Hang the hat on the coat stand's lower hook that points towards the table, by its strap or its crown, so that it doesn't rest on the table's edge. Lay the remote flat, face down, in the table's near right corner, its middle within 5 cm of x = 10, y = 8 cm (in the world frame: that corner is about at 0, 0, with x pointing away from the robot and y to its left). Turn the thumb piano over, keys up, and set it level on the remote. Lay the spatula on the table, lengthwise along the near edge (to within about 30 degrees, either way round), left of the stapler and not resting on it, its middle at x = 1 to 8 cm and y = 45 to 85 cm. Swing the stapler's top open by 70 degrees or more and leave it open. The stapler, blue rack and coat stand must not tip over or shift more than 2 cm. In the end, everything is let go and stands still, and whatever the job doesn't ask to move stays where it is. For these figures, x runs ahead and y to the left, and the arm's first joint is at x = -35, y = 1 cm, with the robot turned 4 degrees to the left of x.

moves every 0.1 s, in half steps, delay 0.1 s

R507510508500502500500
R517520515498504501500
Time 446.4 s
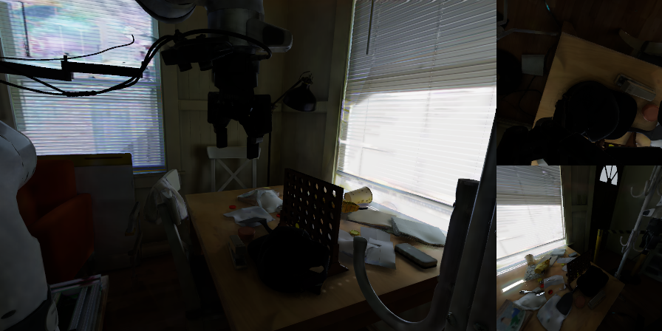C512 R494520360501599511436492577089e386443301

R541548538496512501500
R561572557496518500500
R578594577494522500500
R587608588493524503500
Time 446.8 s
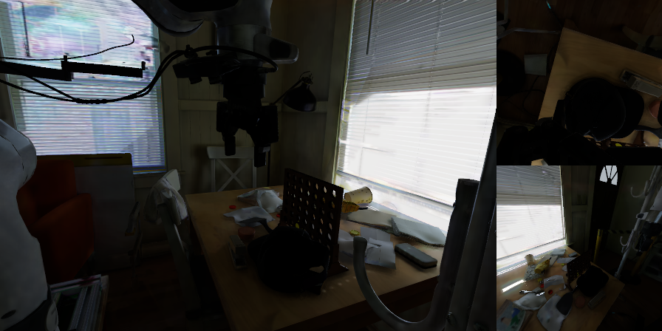C512 R499526364502600509440494580089e393440305

R593612594493526505500
R599610598493526505500
R604606599493528505500
R605606598493528505500
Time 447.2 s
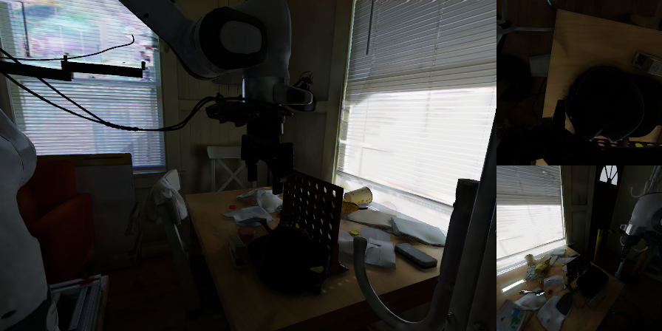C512 R510543375502600505450497586089e411436317

R602600591493526505500
R598594584493524503500
R588578571494520500500
R577564560493516498500
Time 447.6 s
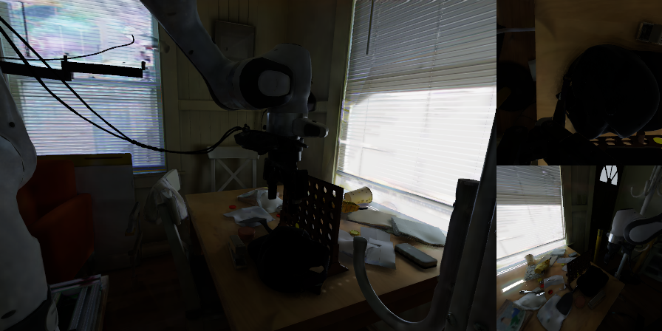C512 R522557387500600502461498592089e431437329

R559542546495512498500
R546526535495510498500
R531510524497506497500
R522502517
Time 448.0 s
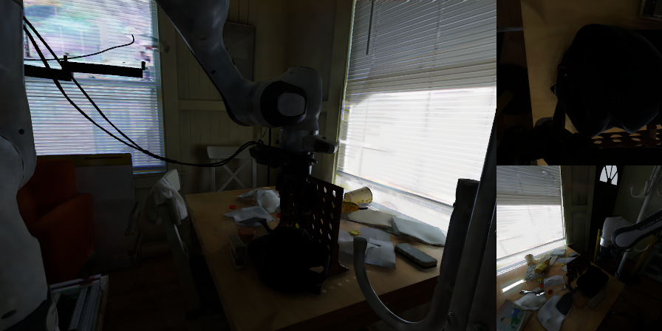C512 R529565393499600500466499594089e442441335

R515496511
R512494508
R509496507
R509496505
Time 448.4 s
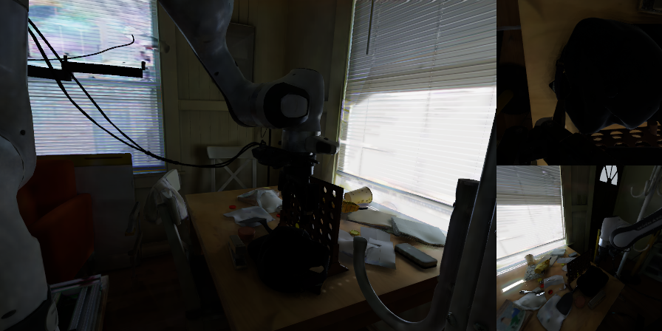C512 R530566394499600500467499594089e444442336

R507498506
R504500505
hold
hold
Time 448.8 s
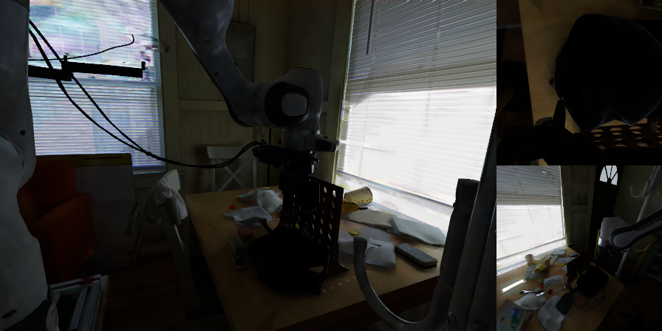C512 R531565395501600499467501594089e444442337

hold
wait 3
R499514498500502500500
R499528498500504500500
R497554497500508500492
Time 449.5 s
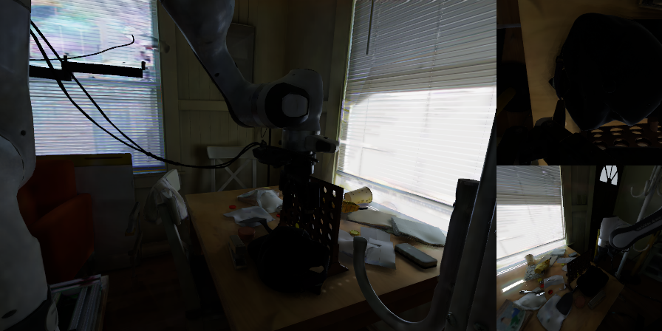C512 R531566395500600499468501595089e445443337

R499576498500512500492
R497580497502510499494
R497574497502506499500
R499552496
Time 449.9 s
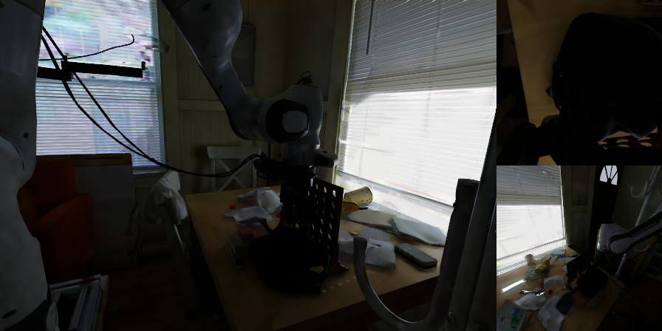C512 R531575395499600499472501596080e449445339

R498532494
R500514494501502497495
R498504494501500497495
R498500494501500497492
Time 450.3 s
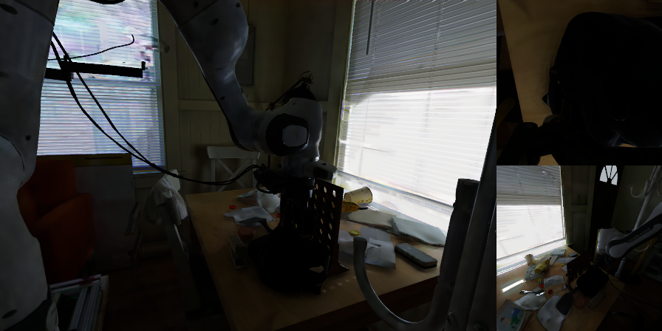C512 R531580395499600499473501596077e452447341

R498500494501500497495
R498500494501500497492
R498500494501500497495
R498500494501500497460
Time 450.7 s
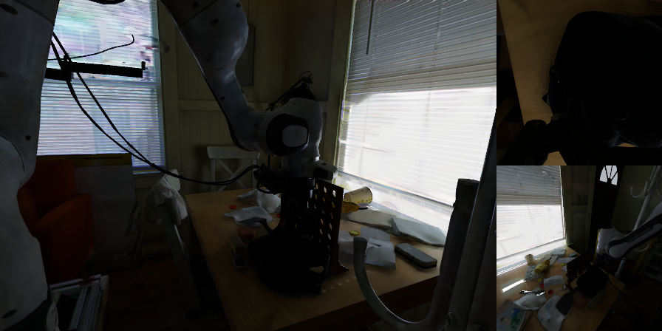C512 R531580395499600499473500596067e452447341

R496500495499500498460
R494498496499500498460
R493500494500500500460
R494500496500500500460
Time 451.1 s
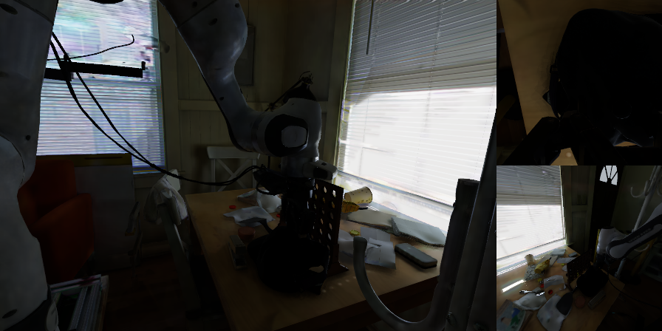C512 R531580395501600500473500596052e451446341

R496500495498500501460
R497500497
hold
hold
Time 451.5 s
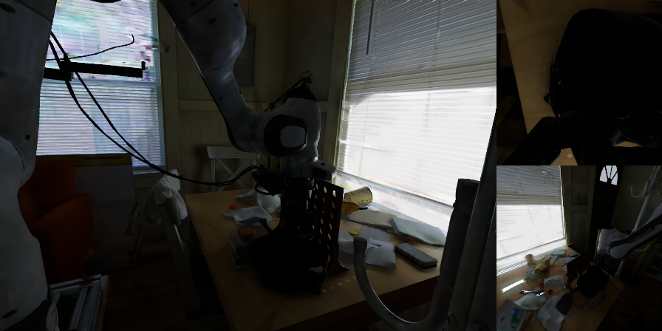C512 R531580395501600499473501596052e451446341

hold
R499488498
R499476498
R499442498
R498410501
R497376493496502500490
R496354484493502498490
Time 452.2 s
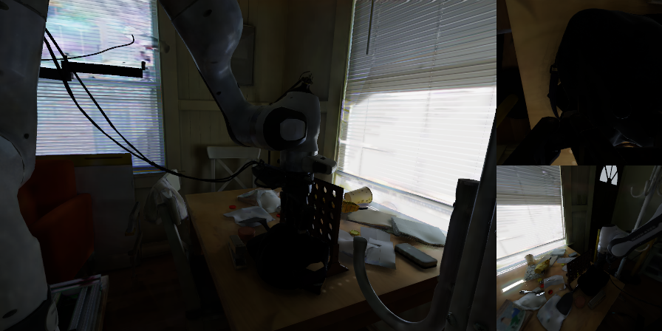C512 R530575394501600499473502596052e448444339

R493342466483504496490
R489338451476504494490
R484340438469506493490
R482340432465506492490
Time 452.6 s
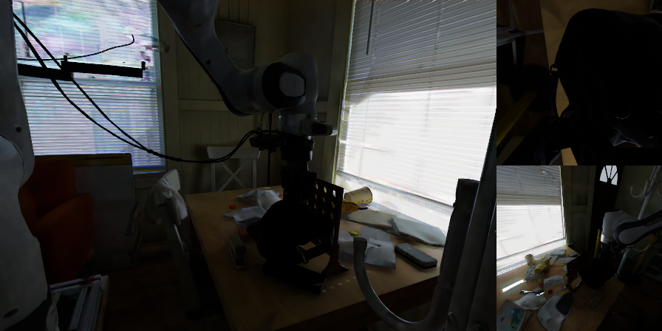C512 R529554388504599489474511596052e437439333

R482350434467506494490
R485360439469506493490
R488382453474506495490
R490400463477506496490
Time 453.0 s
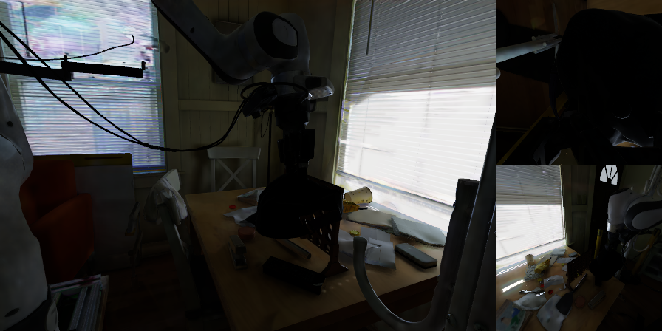C512 R526534376508596472478529593052e428436328

R494428479482504498490
R496448491487502499490
R498468501492500501490
R500478506
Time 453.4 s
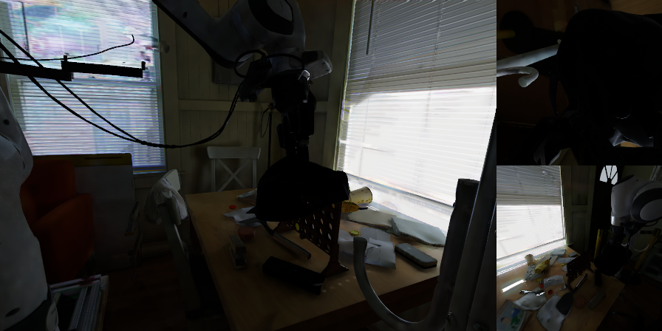C512 R525524371509593464481537591052e424436326

R500482511
R501482513
R501484513
R501484513
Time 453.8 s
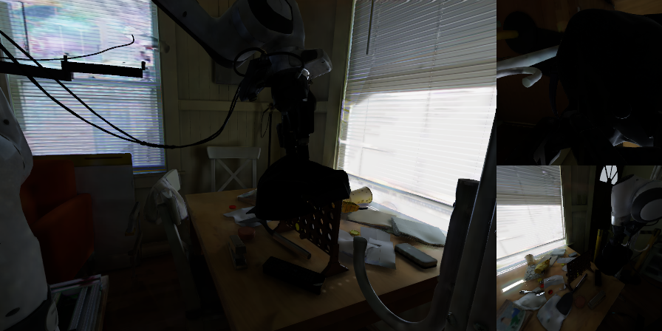C512 R525524370509592463481538590052e424436326

R503486512
R504492509
R505500507
R505504502
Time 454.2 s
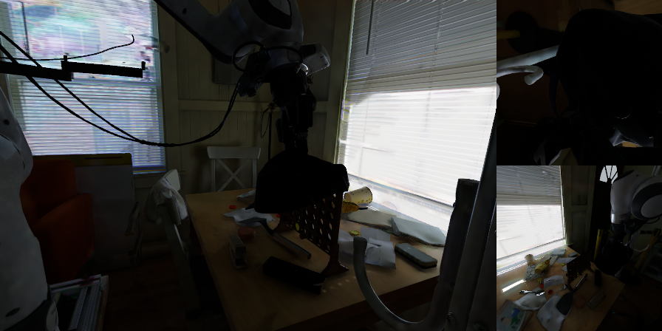C512 R525521372510592462480539590052e424436326

R503506501
R502504499
hold
hold
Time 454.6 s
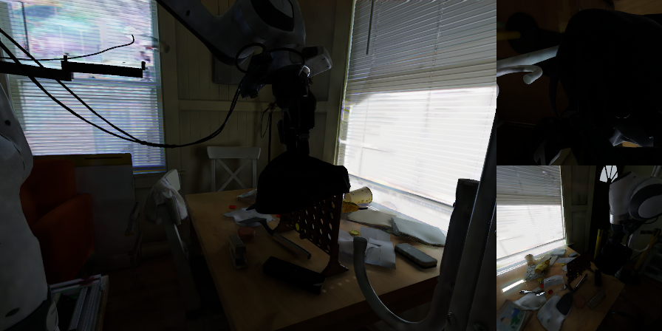C512 R525522372509592462480539590052e425436327

hold
R496500501
R496500501
R496500500
R496500500
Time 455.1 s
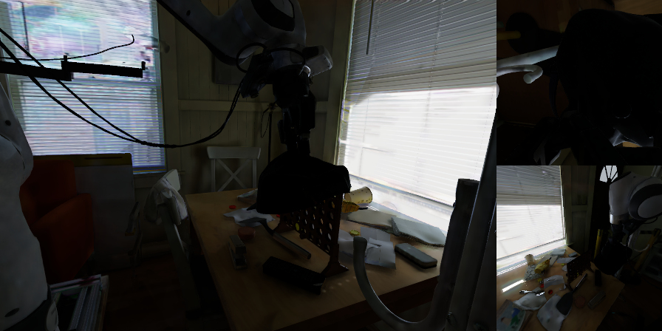C512 R526522372509592462480539590052e426436327

hold
hold
hold
hold
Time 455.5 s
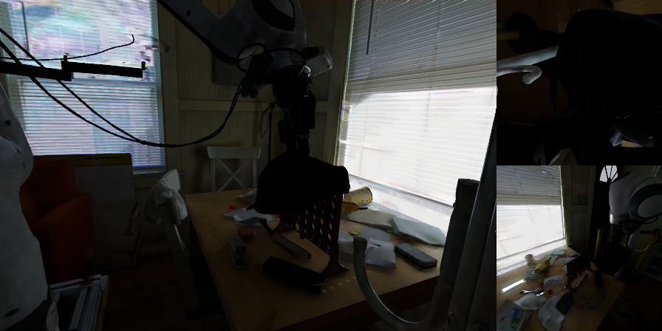C512 R525522372508592462480539590052e425436327

hold
hold
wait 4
R500506489497500499490
R505508479493500498490
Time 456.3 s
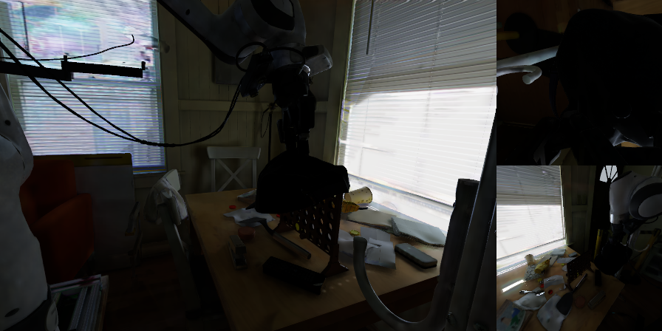C512 R525522372508592463480538590052e425436327

R511518453481500495490
R519524428468498491490
R525530411459498488490
R527534405456498487490
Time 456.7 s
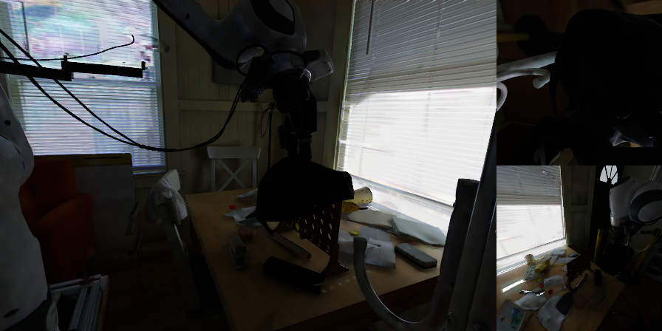C512 R526524366509589456479545587052e425436327

R526536419463500489490
R527536431470500488490
R525534449479500491490
R526532462486500491490
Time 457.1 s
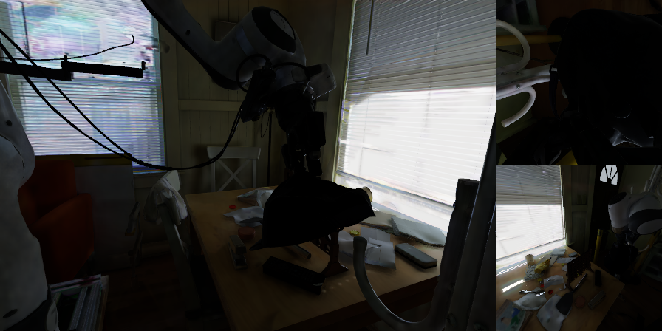C512 R527530353511581442480559578052e427436327

R524530480492500490490
R526532490496498489490
R525534499496498491490
R524534501498498490490
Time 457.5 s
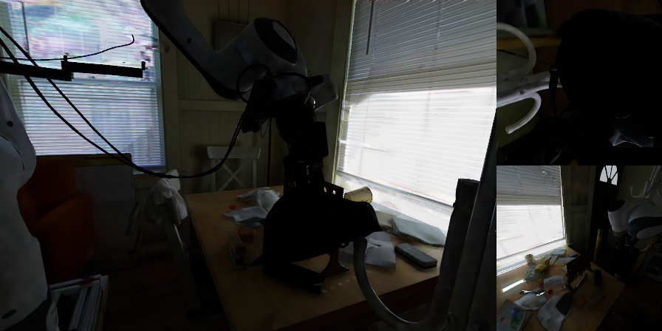C512 R527534349511578439480562576052e428436328

R525536503498498490490
R527536502498498490490
R526538500496498491490
R524540501496498491490
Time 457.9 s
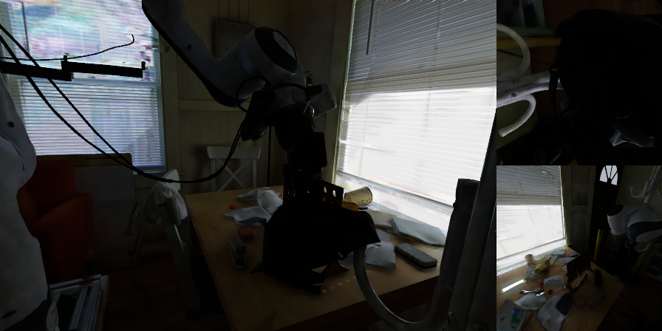C512 R527538349511578439480562576052e429437328

R524542501494498490490
R523546504491498488490
R520554507482498488490
R520562512471496486490
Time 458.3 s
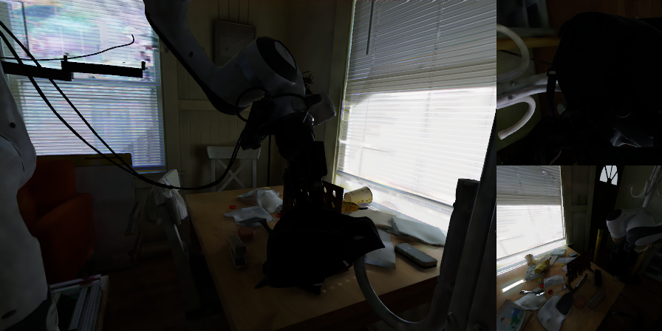C512 R527541348512576436482565574052e431437330

R519568514464496486490
R519570514458496486490
R517566510455498485490
R523556508455498483490
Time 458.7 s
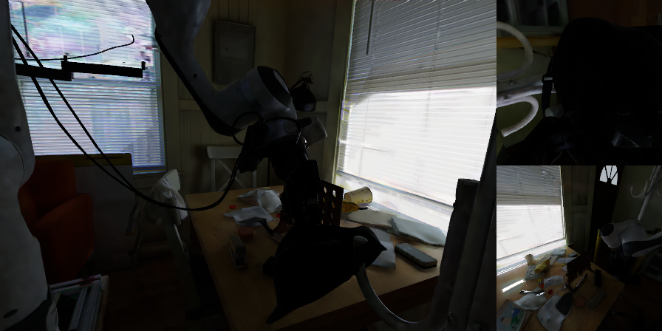C512 R527550348515566426483575563050e438440335

R524548508455498483490
R526546507457498483490
R528546506457498483490
R528546506456498481490
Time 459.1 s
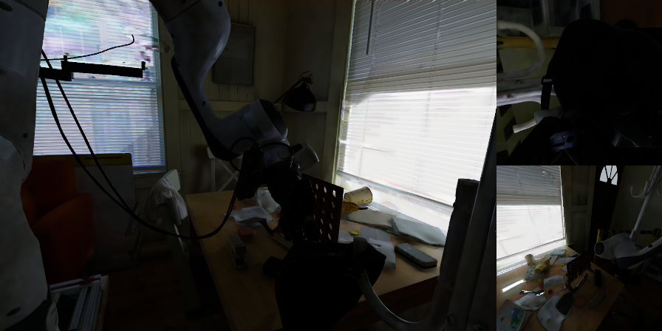C512 R527558346518549414486587547050e448446344

R529546503454496482490
R530546501454496482490
R532548498454496482490
R532548498456496481490
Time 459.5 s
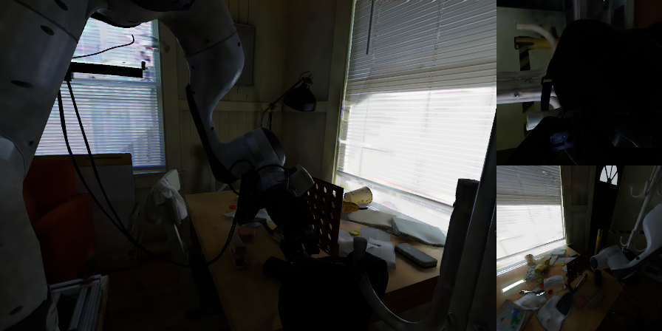C512 R528564343519529406490596528050e457454352

R532544498458494482490
R530540501460494481490
R528530506468492485490
R528522511475492486490
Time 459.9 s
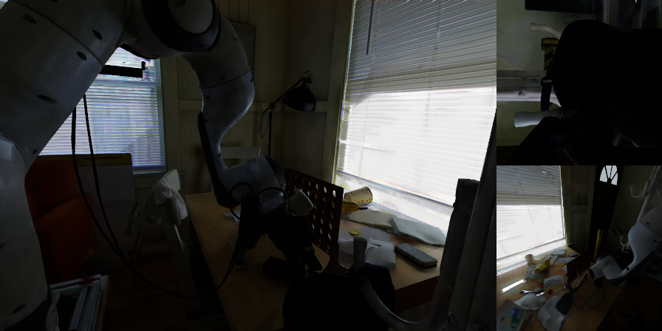C512 R529569340519511403494599510050e464464360

R526514518484492487490
R523508521491492488490
R522506523494492490490
R520502524494492490490
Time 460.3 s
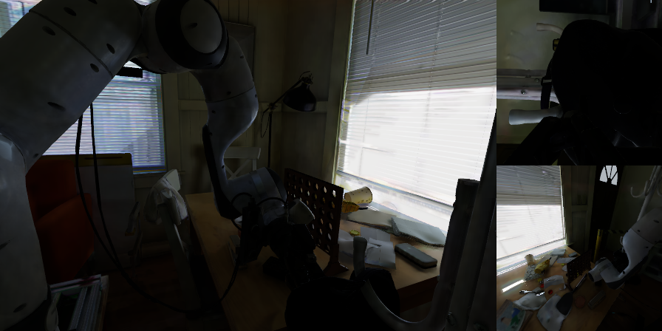C512 R529571338519504402495600503050e466469363

R520502522494492491490
R518502523494492491490
R514502520494492491490
R511502517495492493490
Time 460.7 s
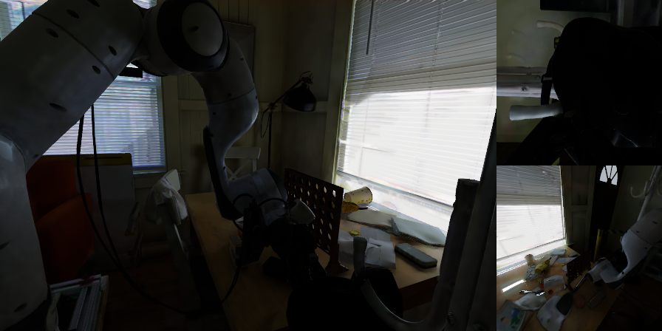C512 R531572339520503402497600502050e466470364

R506500515497494497490
R503500514
R501498514
R499498513
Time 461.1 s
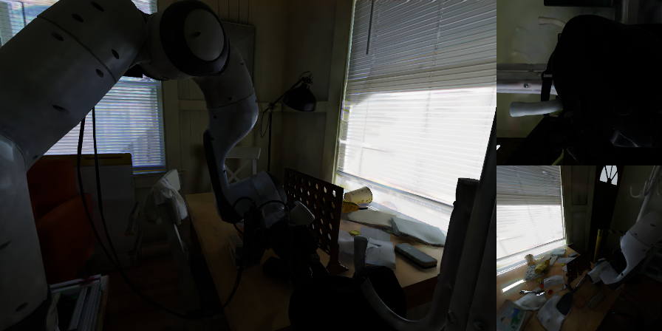C512 R532572340522501403499600500050e466472366

R498498512
R497498510
R497498510
R497498510
R497498510
R497498510
R497498510
R497498510
R497498510
R497498510502498499531
R497498510502498499531
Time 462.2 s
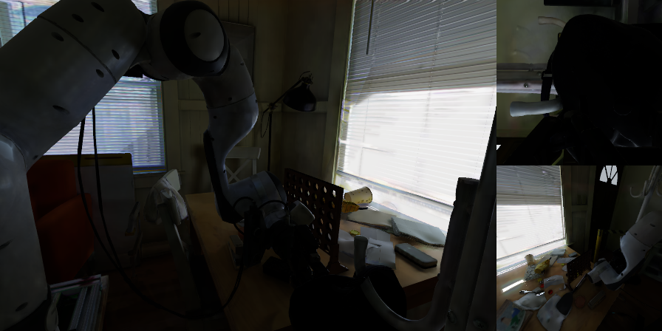C512 R532572340522501403499600500050e466472366

R497498510502498499531
R497500503500500500522
R497500493500502500513
R499502486
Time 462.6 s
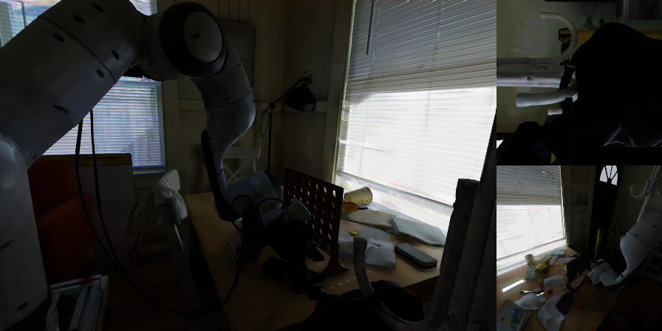C512 R532571343525500403500600500078e465472367

R497500497
R495498510
R486492542506504500508
R480488570512506497508
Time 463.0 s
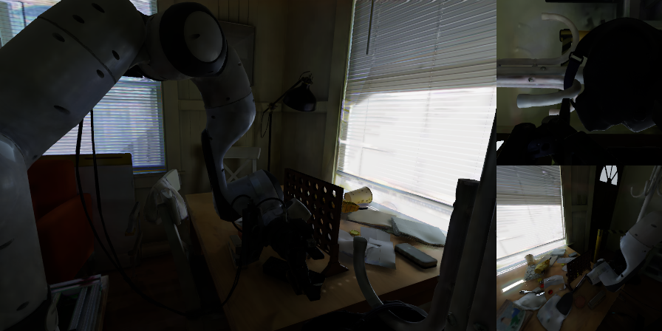C512 R532571343524500403500600500082e465472367

R473498588533510491506
R470506593552516484500
R471514591569518479500
R475518585581520477500
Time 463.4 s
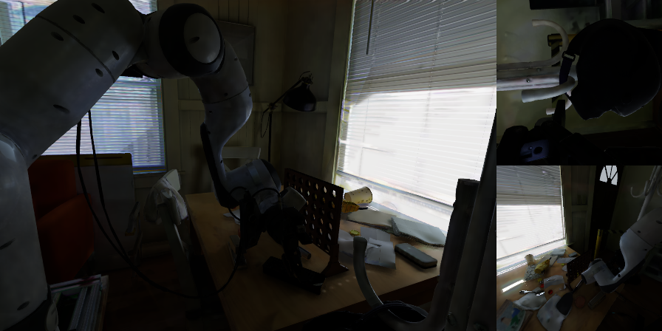C512 R530571353522508403505599510089e464471368

R477520582587520474500
R475520579589522474500
R471522574589522474500
R466522572589520474500
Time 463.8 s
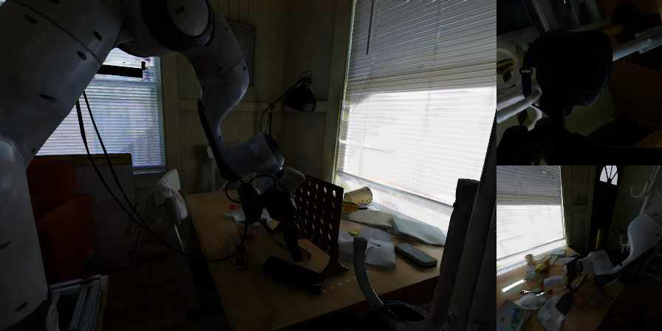C512 R528575369517547413522584550089e459461361

R463520570589520474500
R461518571589520474500
R459516570588520472500
R457514571586520473500
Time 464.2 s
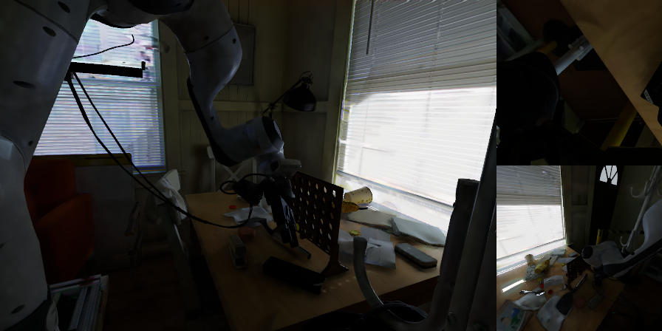C512 R527579382519577439538552576089e454452352

R454516570580520475500
R454520568575518479500
R454530557556514484500
R460540546539510491500
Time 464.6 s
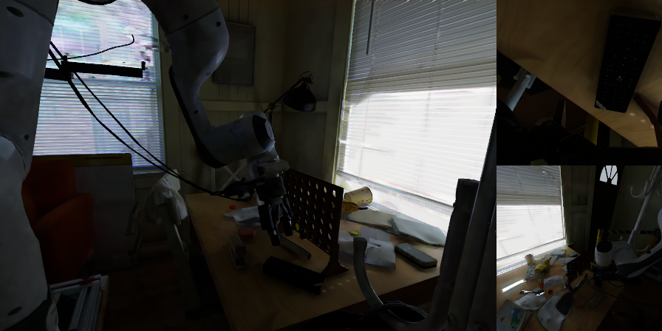C512 R524583394526592470550514585089e448446345

R469542536523504493500
R478542532514502497500
R486536525507500497500
R490528523506498498500
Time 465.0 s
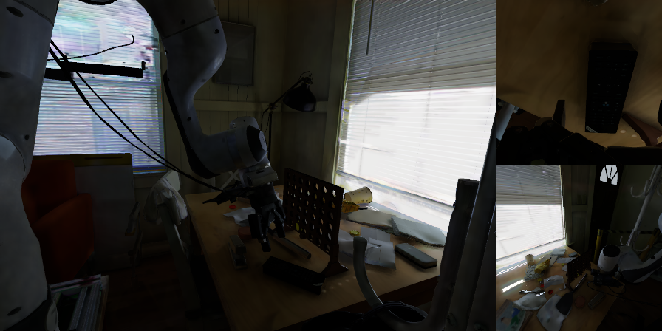C512 R520589398528594479554503584089e449447345

R497516519506498498500
R502506516506498498500
R505502513505498496500
R505500513505498496500
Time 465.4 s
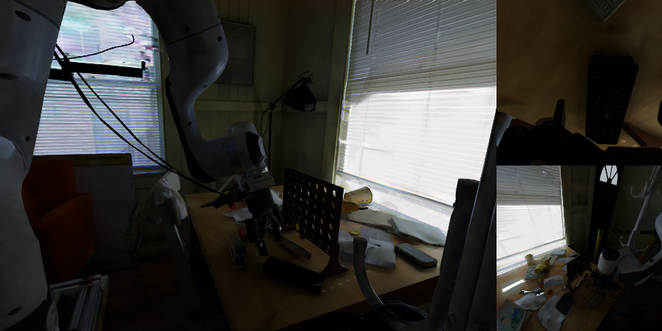C512 R518592399527594479554503584089e450448347

R503500512
R503500512
R502502510
R500502506
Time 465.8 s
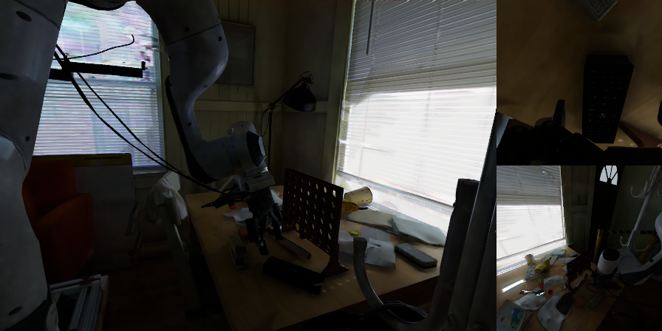C512 R519591401529594480554501584089e450448347

hold
hold
hold
hold
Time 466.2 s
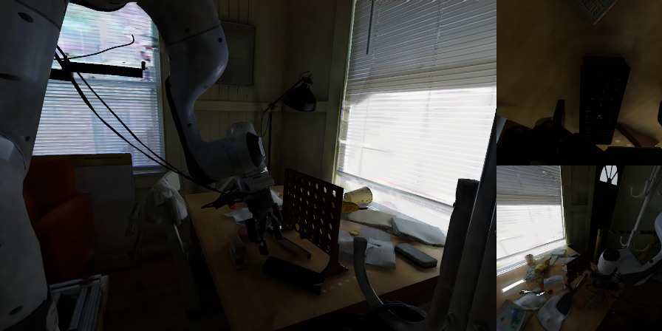C512 R519592401529594481553500585089e450448347

R504512494500500500495
R508526493500500500495
R515550488500502500488
R522570485499502503492
R523572487499502503494
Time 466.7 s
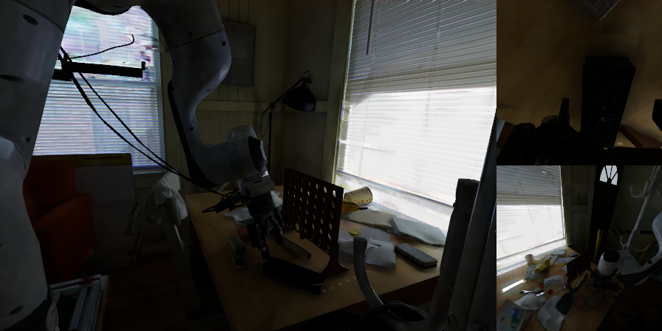C512 R520594400530594481553500585081e451449348

R523566493
R519546499
R515530505
R509514507
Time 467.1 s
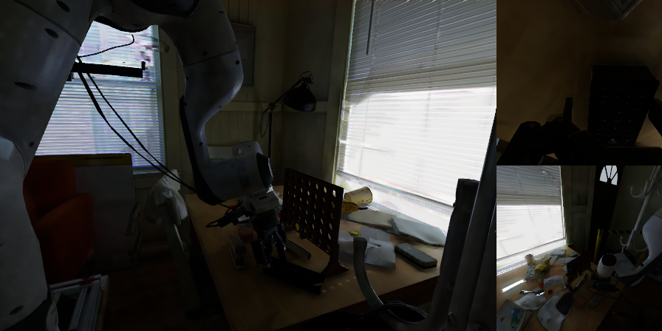C512 R522604397528594481554501584075e457454351

R507504508
R505500507501500497494
R504498505501500497494
R503500503500500500493
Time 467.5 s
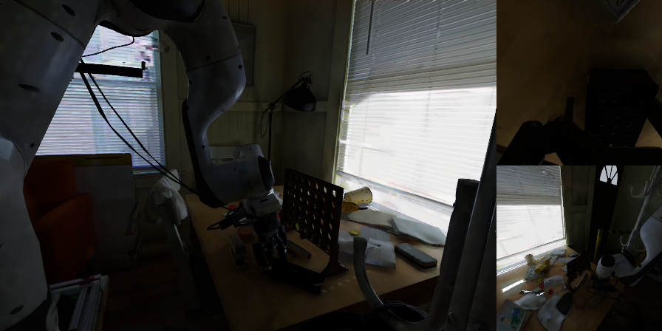C512 R523606398528594481554501584071e459455352

hold
R503500501500500500460
R503500501500500500460
R502500499500500500460
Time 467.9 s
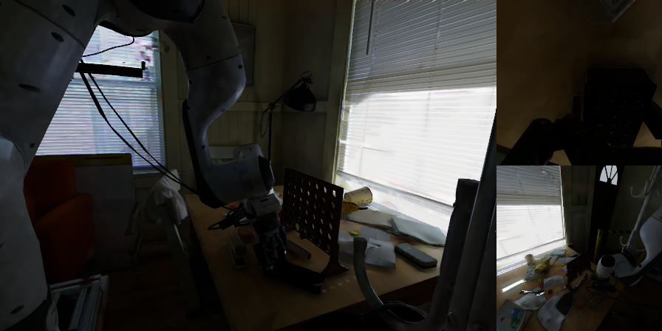C512 R523606398529594481554501584058e459455353

R500502500500500500460
R500500500500500500460
R500500500500500500460
hold
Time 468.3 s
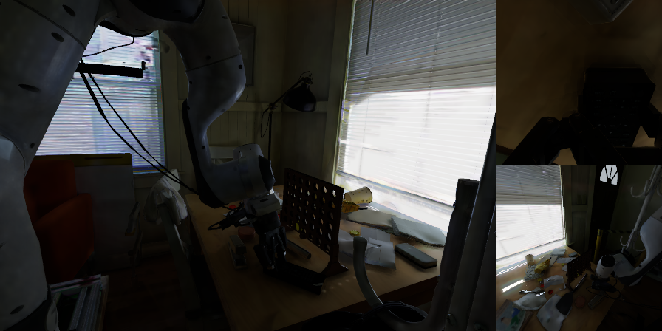C512 R523605398529594481554500584053e458455352

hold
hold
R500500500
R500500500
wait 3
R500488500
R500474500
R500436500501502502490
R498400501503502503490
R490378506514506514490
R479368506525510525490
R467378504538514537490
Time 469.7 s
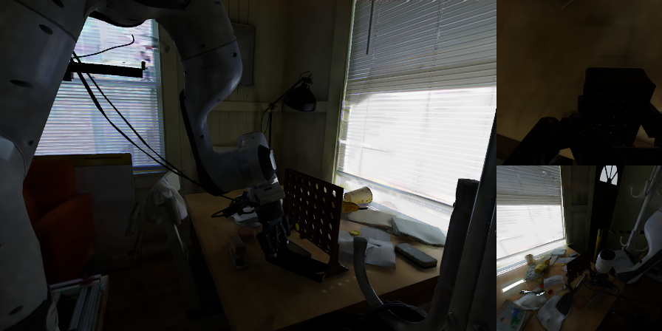C512 R525596402526596486556497583053e455452349

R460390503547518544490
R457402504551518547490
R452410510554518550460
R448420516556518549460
